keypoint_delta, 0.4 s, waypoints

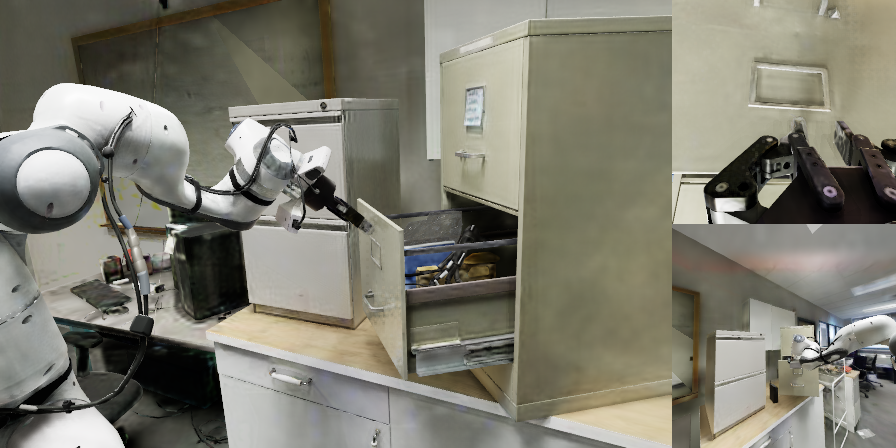R 49 242 969, 72 66 24, -31 0 95, 34. Camera 634, -1 23 97, 100 6 0

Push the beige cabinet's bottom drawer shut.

R585505517503496502498497509
